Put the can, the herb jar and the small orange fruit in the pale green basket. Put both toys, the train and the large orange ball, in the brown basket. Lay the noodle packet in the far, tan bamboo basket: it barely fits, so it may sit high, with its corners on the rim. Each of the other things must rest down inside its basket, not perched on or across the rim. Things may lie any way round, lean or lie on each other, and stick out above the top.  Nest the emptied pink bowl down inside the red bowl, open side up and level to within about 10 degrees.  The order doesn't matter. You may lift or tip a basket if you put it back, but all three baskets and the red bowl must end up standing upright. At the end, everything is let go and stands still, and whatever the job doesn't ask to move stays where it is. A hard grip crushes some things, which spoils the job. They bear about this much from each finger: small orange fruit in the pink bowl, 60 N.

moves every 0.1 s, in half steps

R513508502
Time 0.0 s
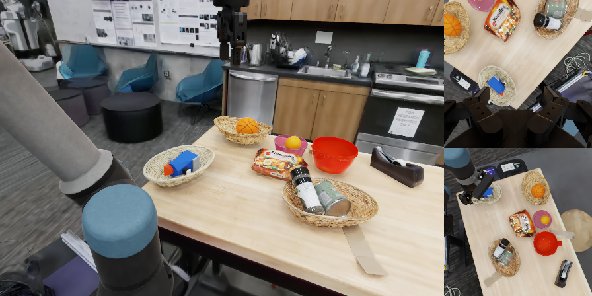C529 R503527400500600500525500403085

R551530505
R603564506
R663608501
R716652485
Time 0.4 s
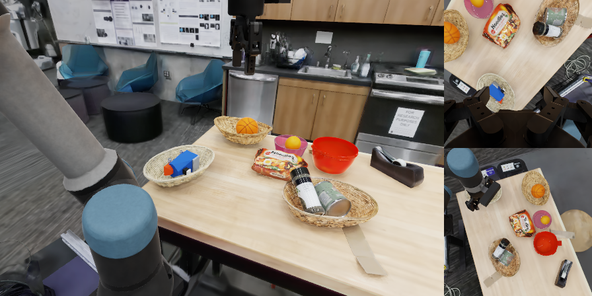C529 R513533401501600500525500403085

R681632482
R700660459497500500500
R710684434
R664652440
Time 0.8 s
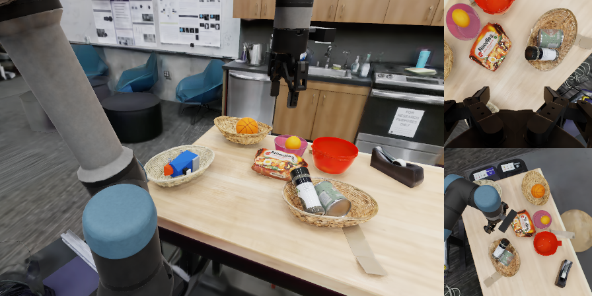C529 R538552398501600500525499403085

R671674418
R661684397
R622648414
R612652403497498503500
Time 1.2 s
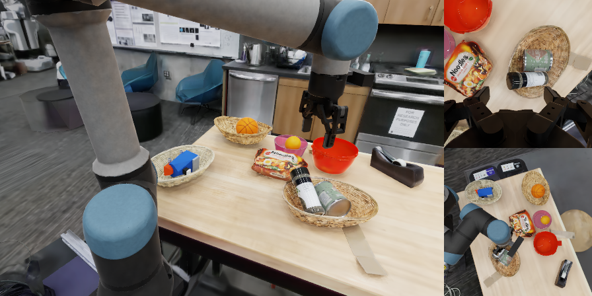C529 R558571388501600499525499403085

R592638408
R572616421
R547584441
R526554463
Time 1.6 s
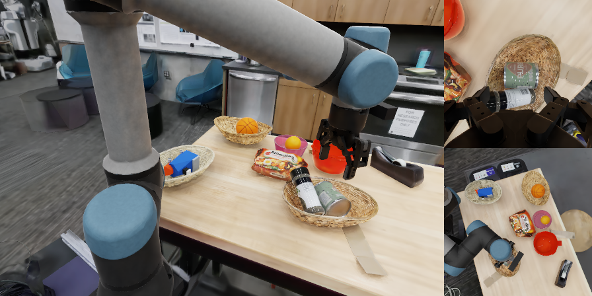C529 R568584378501600498525498403085

R511532479
R502520490
R497512494
R497508497
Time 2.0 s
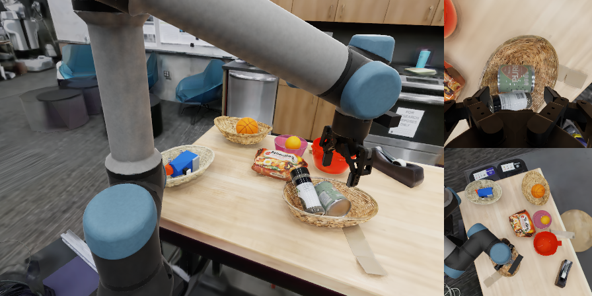C529 R569587376501600498526498403085

R496504498
hold
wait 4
R503534503
R503602503503500500500
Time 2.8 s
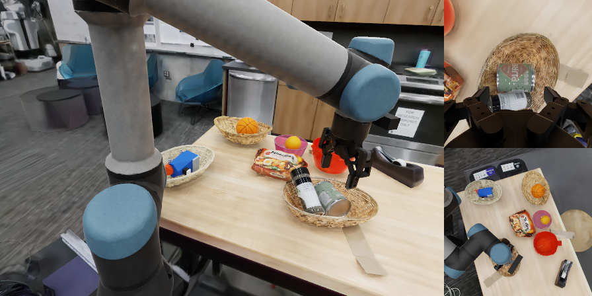C529 R568588376500600498526498403085

R500636503
R497622503
R496588501
R497552500
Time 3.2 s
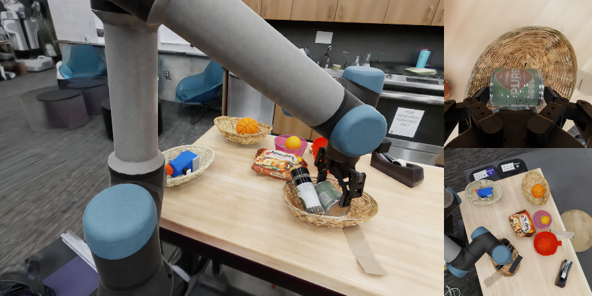C529 R568603376500600499526499403085

R499526499
R500514500
R500506500
hold
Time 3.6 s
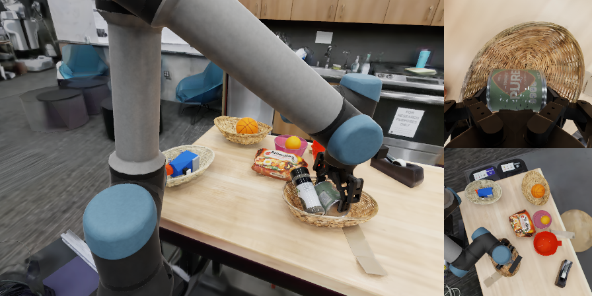C529 R568605376500600499526499403085

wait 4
R501496499
R503496500
R503496500
R503496500
hold
hold
hold
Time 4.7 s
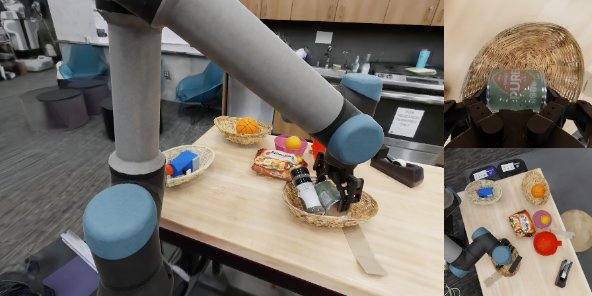C529 R568605376500600499526499403085

hold
hold
R500500500500500500460
R500500500500500500460
R500500500500500500460
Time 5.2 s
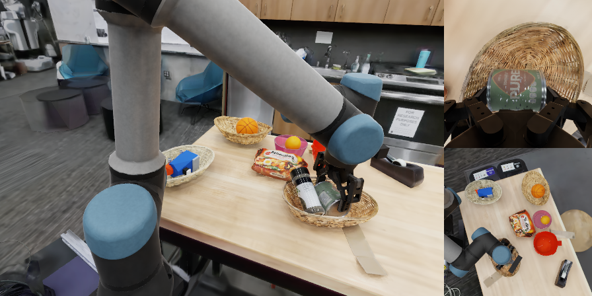C529 R568605376500600499526499403085

hold
R500500500500500500460
R500498500500500500460
R506490500500500500460
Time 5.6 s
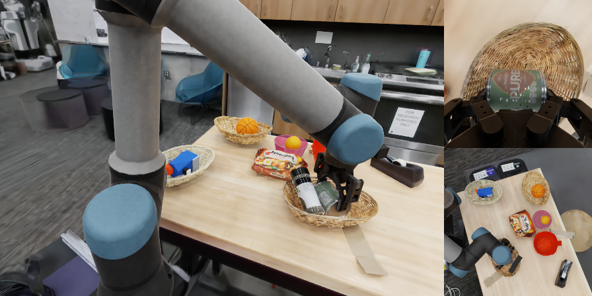C529 R568605376500600499526499403074

R511480498
R517470498
R521464497
R519460497
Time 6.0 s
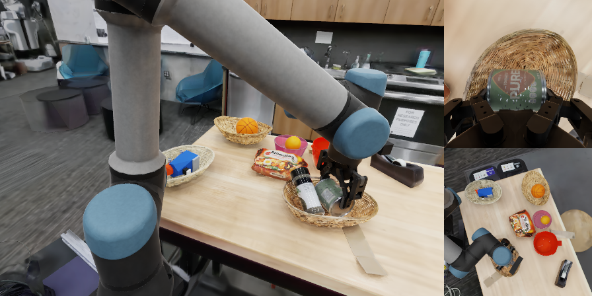C529 R570602376500600499526499403074

R511458498
R507456499
R504456499
R501456499
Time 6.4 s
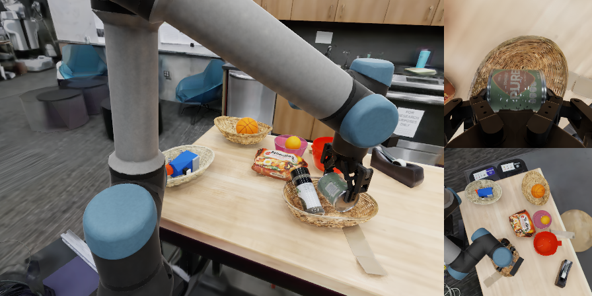C529 R571598376500600499526499403074

R501456499
R500454500
R500454500
R500454500
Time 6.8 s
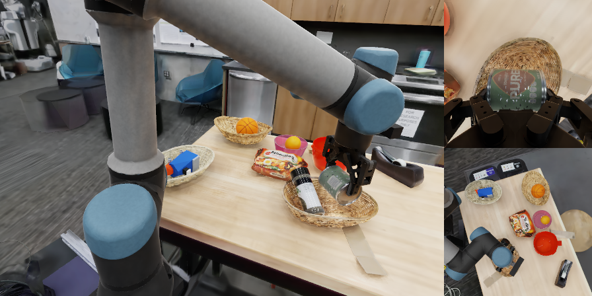C529 R571592376500600499526499403074

R500454500
R500454500
R500456500
R500456500
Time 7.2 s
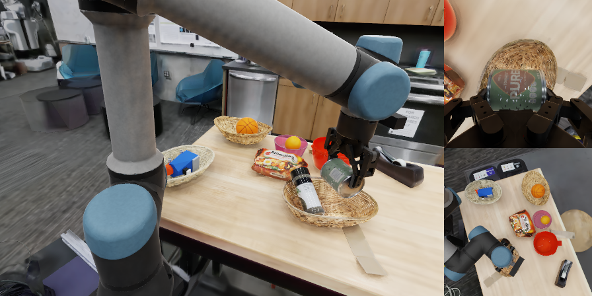C529 R571587376500600499526499403074

R500456500
R500454500
R500454500
R500464500
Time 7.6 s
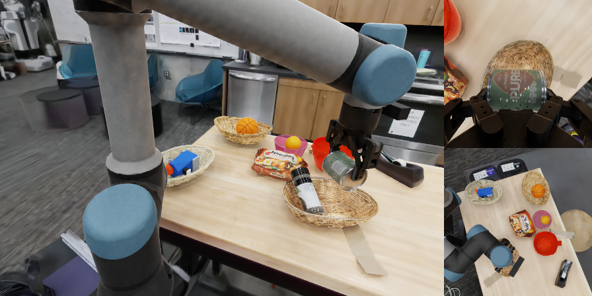C529 R571581376500600499526499403074

R500476500
R500486500
R500492500
R500496500
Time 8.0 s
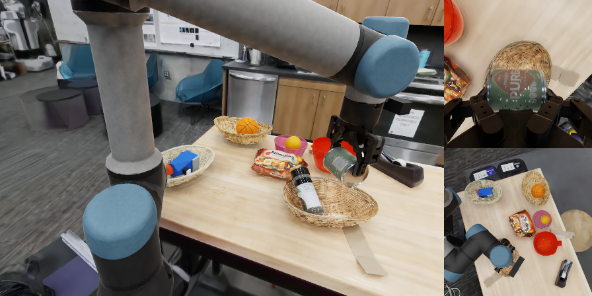C529 R571579376500600499526499403074

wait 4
R491498511500498500490
R461496541500490500490
R414492581500480500490
R355490623500466500490
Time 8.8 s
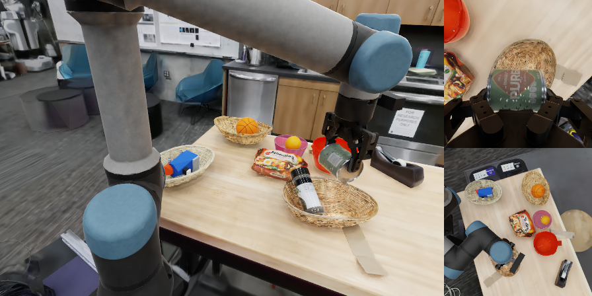C529 R567578380500600499529499404074

R291490657500454500490
R320494629500460500490
R274498632501452501490
R232502625501444501490
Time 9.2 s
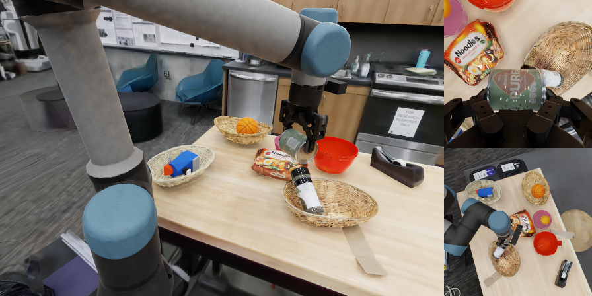C529 R544576398501600500546499411074

R279506596501454501490
R237510585500446503490
R303512554499460501490
R263518543499452501490
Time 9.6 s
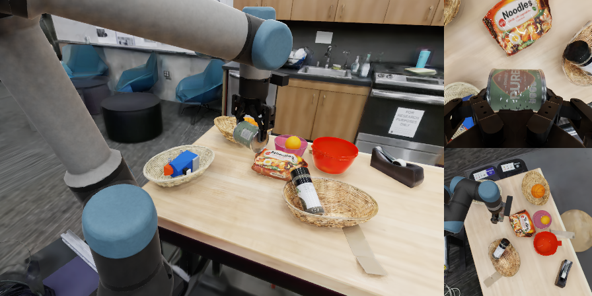C529 R519576408500600500562500421074

R234524523499446501490
R283524511499454501490
R265530492499450501490
R272534472499450501490
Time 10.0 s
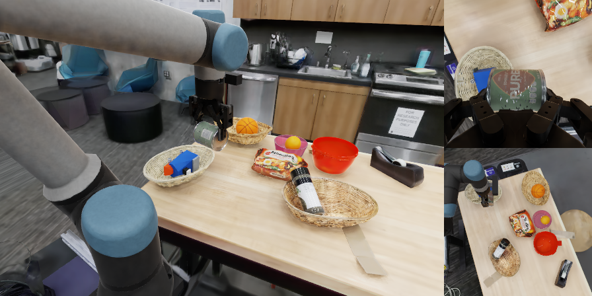C529 R488578411500600500578500437074

R278538458499450501490
R304538451500454500490
R351532455500464500490
R401524466500476500490
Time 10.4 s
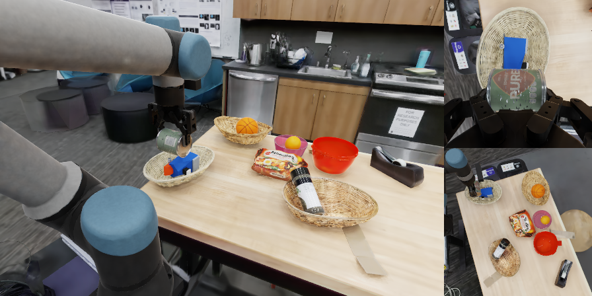C529 R464582407501600500588500453074

R442518477499486501490
R468512486499492501490
R483510491
R492508494
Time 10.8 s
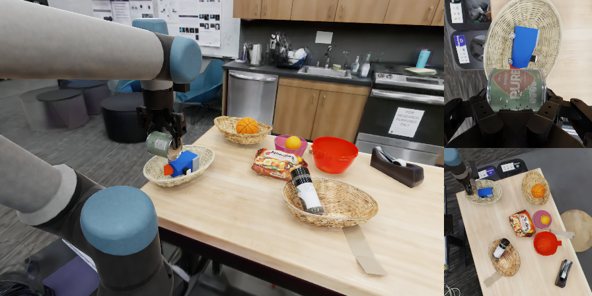C529 R459583405501600500590500457074

R494506497
R496506498
R497504497
hold
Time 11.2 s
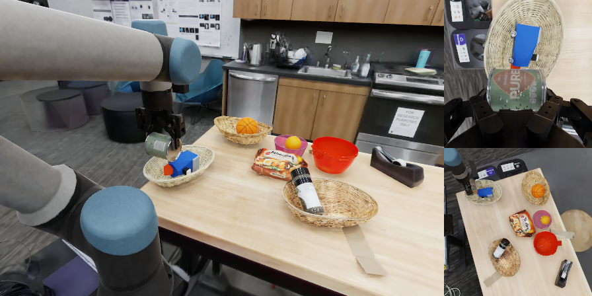C529 R459584404500600500591500458074

hold
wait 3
R500524503
R496570501
R492592500
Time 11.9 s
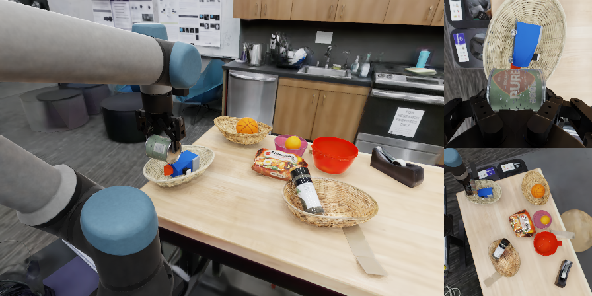C529 R458587404500600500591500458074

R490582498
R492560497
R494534497
R497518500
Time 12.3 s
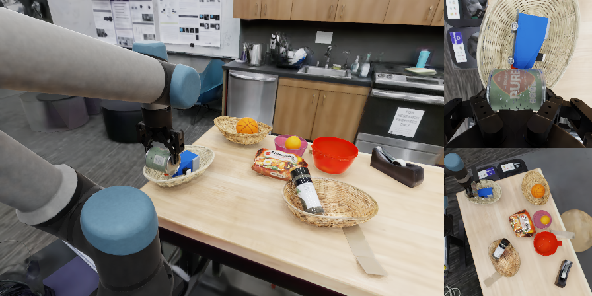C529 R457595404500600500591500458074

R499508501
R499504501
hold
hold
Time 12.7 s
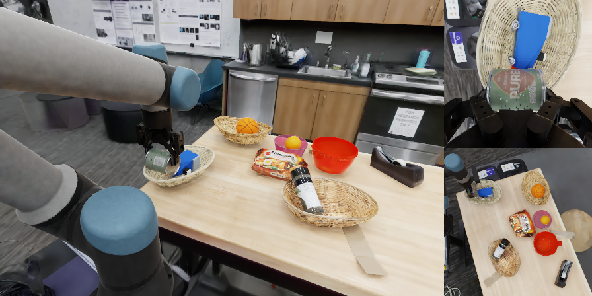C529 R457596404500600500591500458074

hold
hold
R500500500500500500514
R500498500500500500511
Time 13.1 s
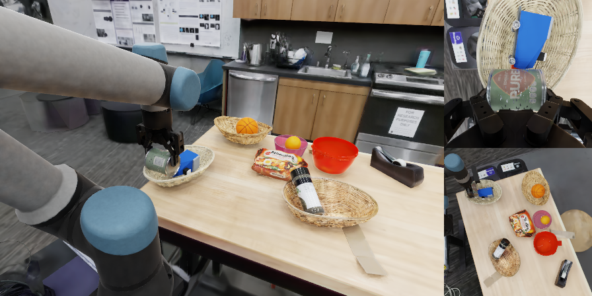C529 R457596404500600500591500458074

R500498500500500500511
R501498499500500500511
R500488500500500500509
R500478500
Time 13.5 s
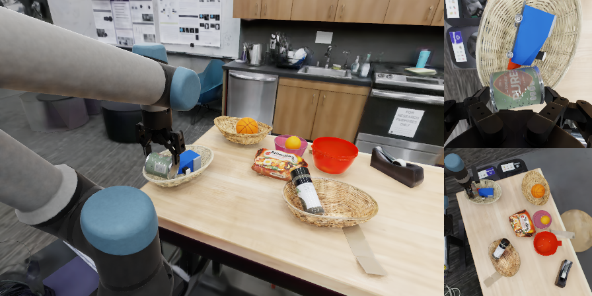C529 R457595404500600499591500458085

R501468501
R501462501
R501458501
R501456501
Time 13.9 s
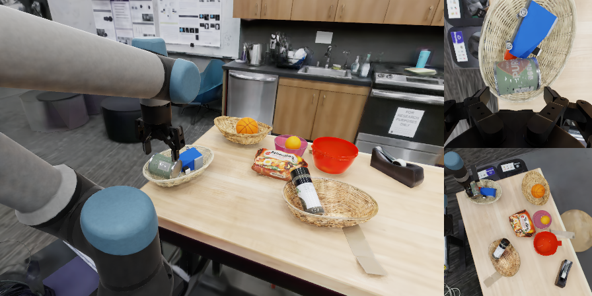C529 R457592404500600499591500458085

R501456501
R501456501
R501466501
R501474501
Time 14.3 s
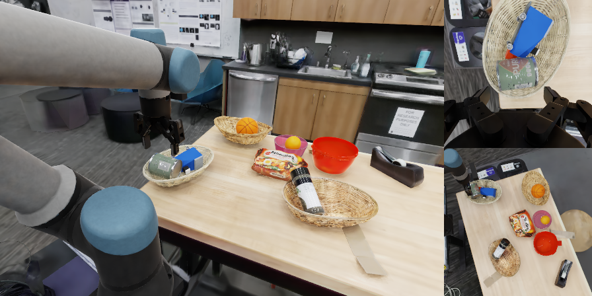C529 R457587404500600499591500458085

R501484501
R501490501
R501492501
R503494503
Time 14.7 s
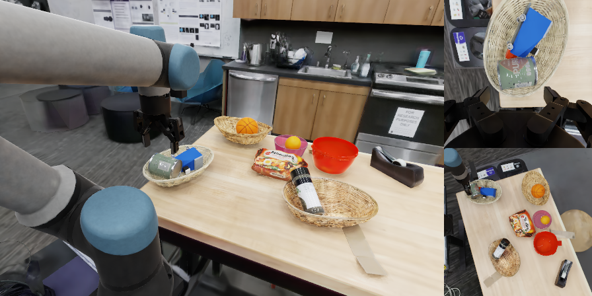C529 R457586404500600499591500458085

R501496501
hold
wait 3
R507504507500506500500
R521512527500522500500
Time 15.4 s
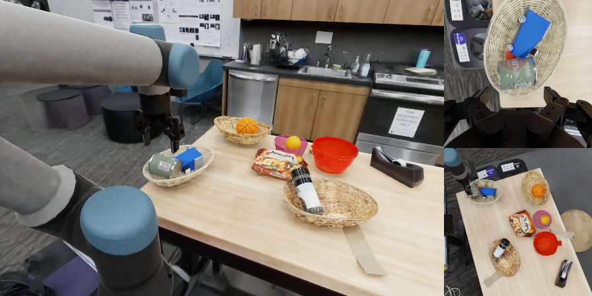C529 R457586404500600500590500457085

R544524552500542500500
R564538574500562500500
R578550589500574500500
R581554589500576500500
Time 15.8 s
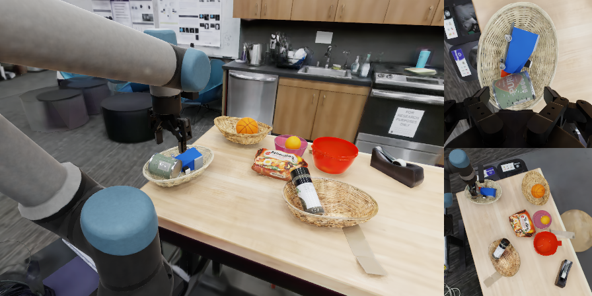C529 R463588411500600500581500442085

R569550573500564500500
R549536550500544500500
R530524530500526500500
R516514515499514501500
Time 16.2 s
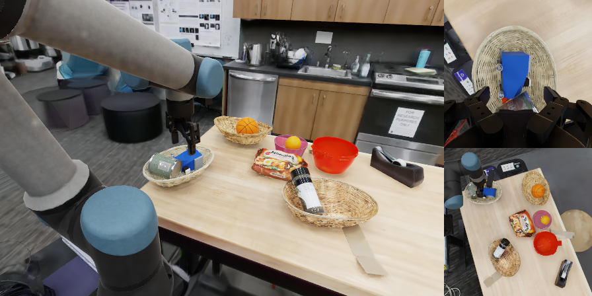C529 R471594419500600500564500423085

R508508509499508501500
R504506504
R501504501
hold
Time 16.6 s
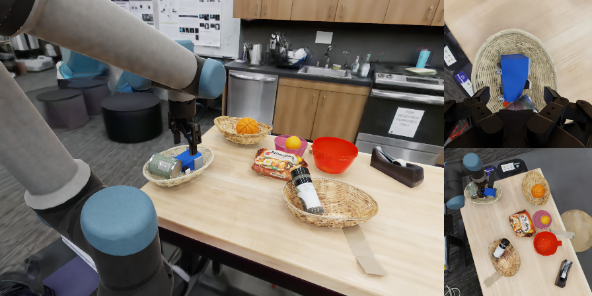C529 R471594420500600500562500422085

hold
hold
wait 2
R500526503503498500500
R501574504506496503500
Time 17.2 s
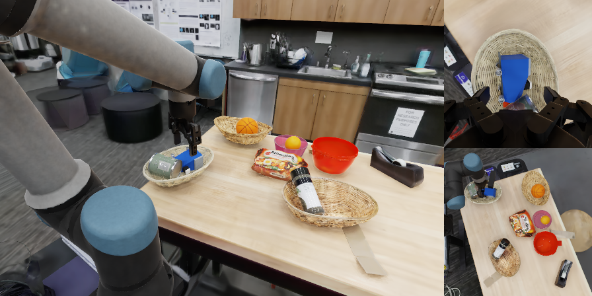C529 R472595420500600500562500421085

R500598503506496503500
R499588501504498504500
R496564498
R496538496
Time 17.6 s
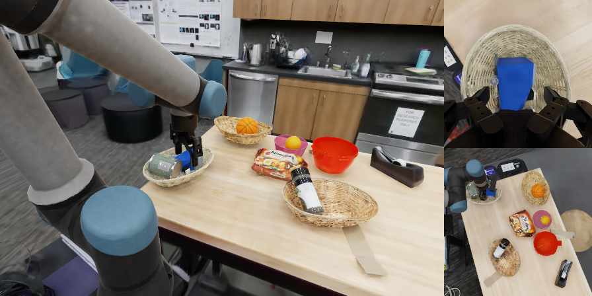C529 R472605421498600502563503422085

R496520496
R497512497
R497508497
R497506497
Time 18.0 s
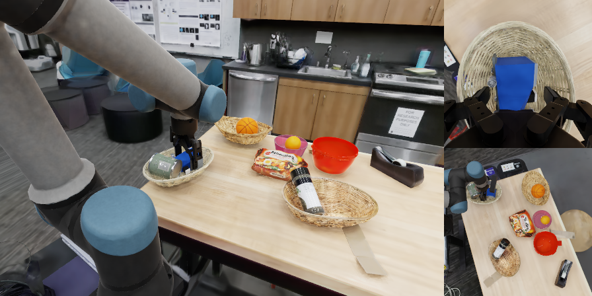C529 R471607420498600502562503422085

R499502499
R499500499
hold
hold
R500498500500500500460
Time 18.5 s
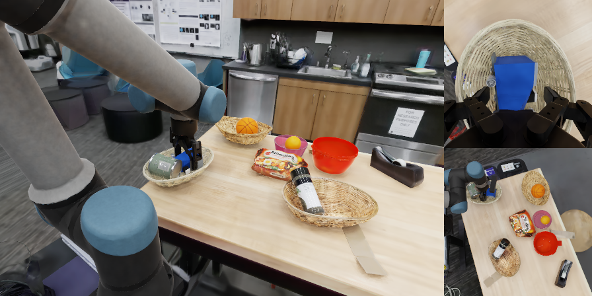C529 R471607420498600502563503422085

R500498500500500500460
R500498500501500499460
hold
R501496501501500499460
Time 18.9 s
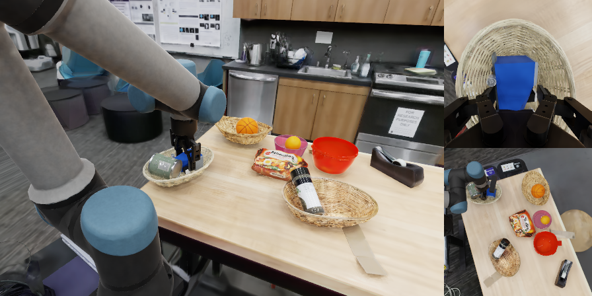C529 R471607420498600502563503422063

R500498500500500500460
R505494506500500500460
R512490510500500500460
R518484516
